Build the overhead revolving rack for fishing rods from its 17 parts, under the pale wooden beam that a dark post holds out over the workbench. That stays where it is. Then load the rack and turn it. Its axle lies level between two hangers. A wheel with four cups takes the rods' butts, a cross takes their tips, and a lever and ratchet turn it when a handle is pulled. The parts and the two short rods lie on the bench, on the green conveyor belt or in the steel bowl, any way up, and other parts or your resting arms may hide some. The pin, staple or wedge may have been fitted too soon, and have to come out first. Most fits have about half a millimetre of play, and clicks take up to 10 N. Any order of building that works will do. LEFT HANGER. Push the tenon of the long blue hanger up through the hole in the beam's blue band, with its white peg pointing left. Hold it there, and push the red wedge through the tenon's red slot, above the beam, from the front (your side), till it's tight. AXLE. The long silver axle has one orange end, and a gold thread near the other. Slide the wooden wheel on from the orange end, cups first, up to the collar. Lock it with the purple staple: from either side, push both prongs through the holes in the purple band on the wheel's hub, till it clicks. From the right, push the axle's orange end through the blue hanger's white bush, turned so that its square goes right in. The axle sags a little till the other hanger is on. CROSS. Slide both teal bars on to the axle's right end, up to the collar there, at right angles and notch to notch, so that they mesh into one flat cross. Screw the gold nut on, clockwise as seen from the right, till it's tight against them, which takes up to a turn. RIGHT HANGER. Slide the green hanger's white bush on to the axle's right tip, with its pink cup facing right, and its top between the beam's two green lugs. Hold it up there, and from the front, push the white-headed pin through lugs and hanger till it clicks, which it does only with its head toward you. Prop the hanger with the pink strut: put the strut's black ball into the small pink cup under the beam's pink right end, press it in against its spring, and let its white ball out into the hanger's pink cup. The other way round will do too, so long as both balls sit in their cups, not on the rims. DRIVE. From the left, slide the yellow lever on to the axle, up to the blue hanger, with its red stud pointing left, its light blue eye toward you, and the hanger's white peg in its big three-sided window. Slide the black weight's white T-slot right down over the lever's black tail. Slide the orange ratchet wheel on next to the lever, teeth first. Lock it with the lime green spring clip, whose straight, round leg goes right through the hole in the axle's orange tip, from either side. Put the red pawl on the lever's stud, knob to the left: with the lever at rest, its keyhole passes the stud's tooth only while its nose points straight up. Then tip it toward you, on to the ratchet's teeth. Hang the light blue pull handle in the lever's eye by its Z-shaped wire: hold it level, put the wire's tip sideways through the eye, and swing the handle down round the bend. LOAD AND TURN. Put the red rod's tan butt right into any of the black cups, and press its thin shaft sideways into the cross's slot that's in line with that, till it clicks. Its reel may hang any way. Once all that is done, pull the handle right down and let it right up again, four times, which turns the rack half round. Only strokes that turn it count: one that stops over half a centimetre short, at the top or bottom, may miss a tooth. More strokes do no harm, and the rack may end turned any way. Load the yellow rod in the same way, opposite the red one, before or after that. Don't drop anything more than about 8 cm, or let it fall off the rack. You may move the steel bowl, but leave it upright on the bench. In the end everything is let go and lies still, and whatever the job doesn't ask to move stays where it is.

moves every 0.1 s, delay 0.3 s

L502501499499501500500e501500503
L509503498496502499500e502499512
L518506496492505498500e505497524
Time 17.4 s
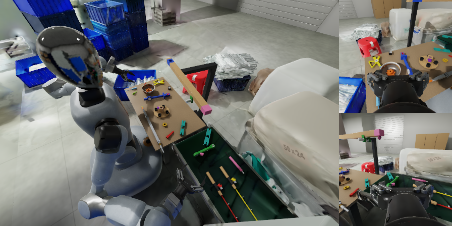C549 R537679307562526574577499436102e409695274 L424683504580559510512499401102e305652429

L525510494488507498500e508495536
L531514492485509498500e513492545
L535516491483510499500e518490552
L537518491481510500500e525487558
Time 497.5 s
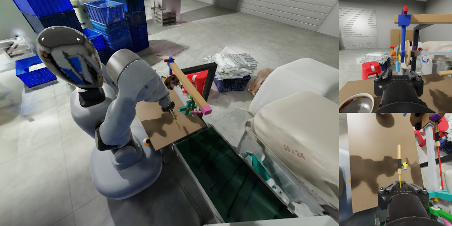C549 R503687410521591537588467533005e480552320 L471682484592517535536498407033e340608483

R502478538510504490495e508506512
R504469536508503488495
R509465525503501487495
R509474515502500491495e491495502
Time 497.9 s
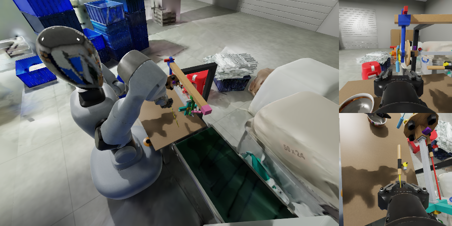C549 R503684422527584546587458525005e484554324 L471682484592517535536498407033e340608483

R503488507502500497495e500500498
R500498502
hold
hold
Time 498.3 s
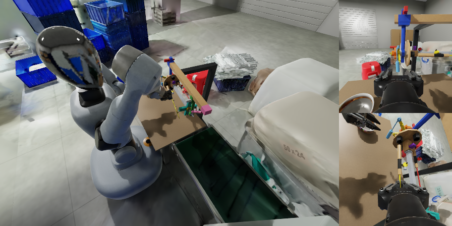C549 R506674430539577550581446521005e481552327 L471682484592517535536498407033e340608483

hold
R499499503
R500499505500499500495
R500499507
R500499507499498500495
R500500506e508505501
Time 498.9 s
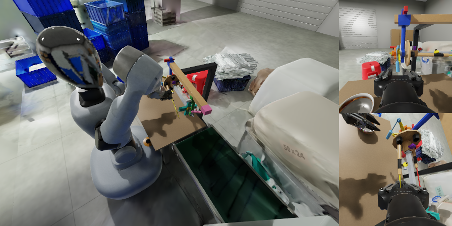C549 R505674430539577550581446520005e482553327 L471682484592517535536498407033e340608483

R501499506e509506501
R500499506
R500499505
R500500503
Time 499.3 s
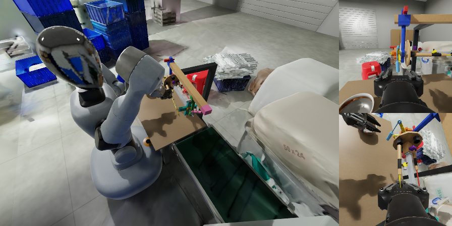C549 R505673433538578550581446522005e483553328 L471682484592517535536498407033e340608483

R499500502
R499500503
R500500503
R500501503
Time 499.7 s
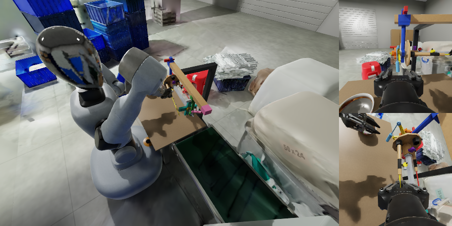C549 R505673434538578551581446522005e484554328 L471682484592517535536498407033e340608483

R500500503
R499500504
R498500505
R498501506
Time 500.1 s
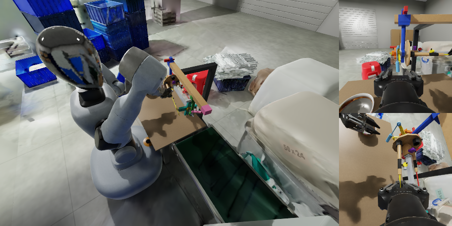C549 R505673435538578551581446522005e484554330 L471682484592517535536498407033e340608483

R499500507e505504504
R499500507e505504504
R498500507
R499500505
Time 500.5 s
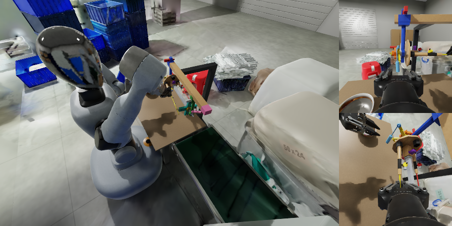C549 R505673437538578550581446522005e484554331 L471682484592517535536498407033e340608483

R499501503
R499500503
R499500503
R500500503
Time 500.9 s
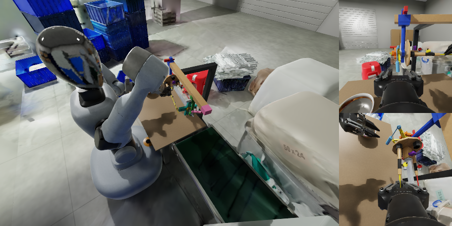C549 R504673439538578551581446522005e485555333 L471682484592517535536498407033e340608483

R500500503
R499500503
R500500500
hold
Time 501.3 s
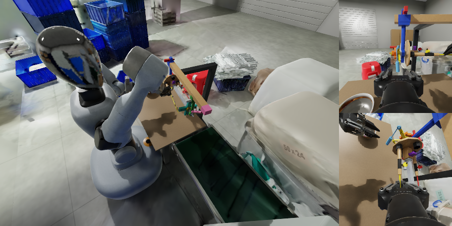C549 R504673440538578550581446522005e485555333 L471682484592517535536498407033e340608483

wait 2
R501500501
R502500501500498500495
R503500501500497501495
R503500501501497501495
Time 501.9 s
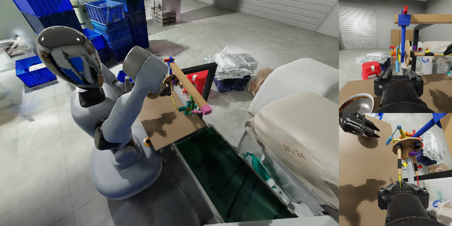C549 R504673440538578550581446522005e485556334 L471682484592517535536498407033e340608483

R503500501
R503501501500498500495
R503501501500497500495
R503501501
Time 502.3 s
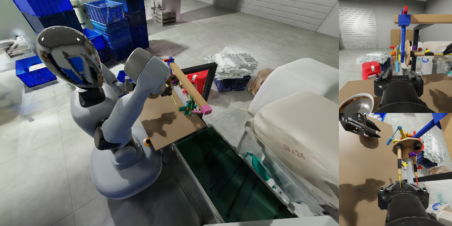C549 R505673440536578552580446525005e487556332 L471682484592517535536498407033e340608483

R503501501500499501495
R503500501500498501495
R503500501
R504500501501498500496
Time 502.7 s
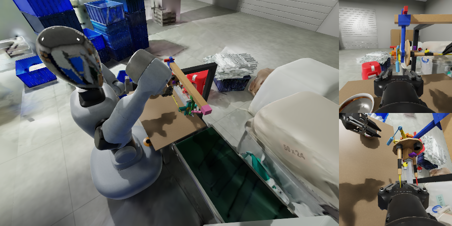C549 R506674440534577553580446528005e488557331 L471682484592517535536498407033e340608483

R504500502
R504500502500499500495
R504500502500498500495
R505499502
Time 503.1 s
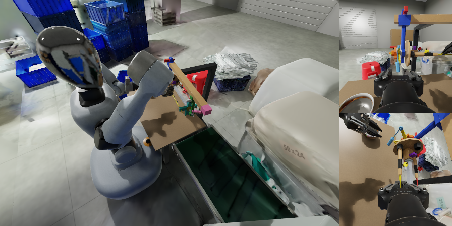C549 R506674441532578555579446530005e489557330 L471682484592517535536498407033e340608483

R504499501
R503499501
R502499501
R502499501
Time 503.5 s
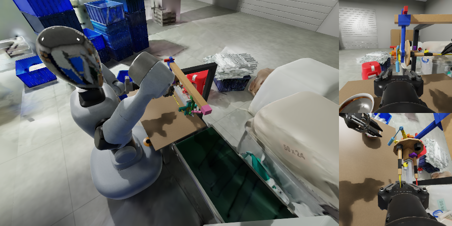C549 R507674441530578555578447532005e489558329 L471682484592517535536498407033e340608483

R502499500
R502499500
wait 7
R501500500500499500518
R500500500500499500518
R500500500500500500514
R497502499
R497503499
R498502499
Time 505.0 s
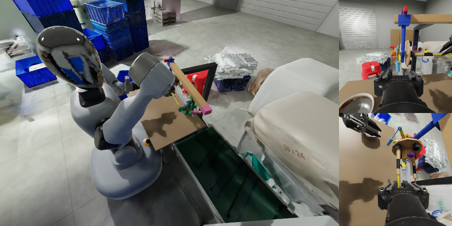C549 R509673442531577556578446531020e490558329 L471682484592517535536498407033e340608483

R498502499
R496498497
R495494495
R495491494
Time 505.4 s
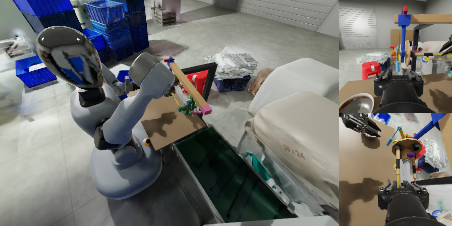C549 R509673441531577556578446531021e489558328 L471682484592517535536498407033e340608483

R496490494
R492482487500501501509
R489473481500501501509
R489467480501500499506
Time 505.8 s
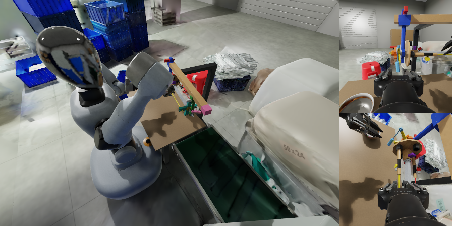C549 R507671440531577555578446532021e488556325 L471682484592517535536498407033e340608483

R489467480e464482468
R493480489e471486483
R501491496
hold
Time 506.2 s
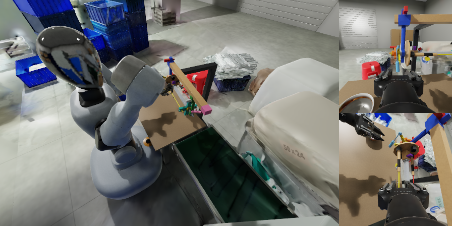C549 R503662432530578555579447532029e482553316 L471682484592517535536498407033e340608483

hold
hold
hold
hold
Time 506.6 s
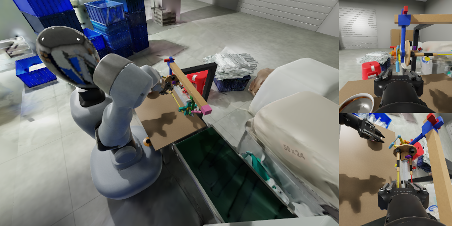C549 R502658430531577555578446531029e476550312 L471682484592517535536498407033e340608483

hold
hold
hold
hold
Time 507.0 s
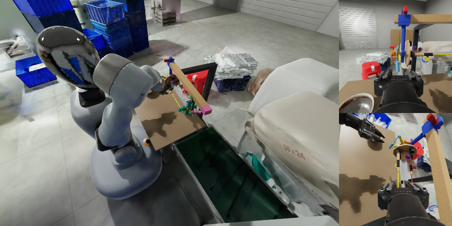C549 R502658430531577555578446531029e476550312 L471682484592517535536498407033e340608483

hold
hold
hold
hold
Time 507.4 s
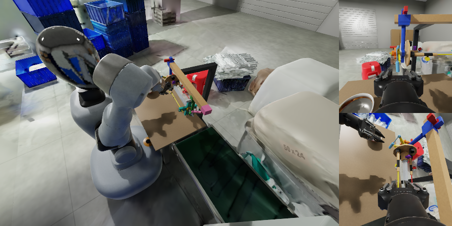C549 R502658430531577555578446531029e476550312 L471682484592517535536498407033e340608483

hold
hold
hold
hold
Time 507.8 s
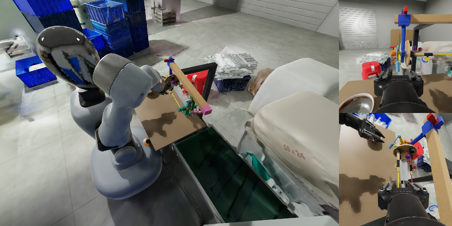C549 R502658430531577555578446531029e476550312 L471682484592517535536498407033e340608483

done
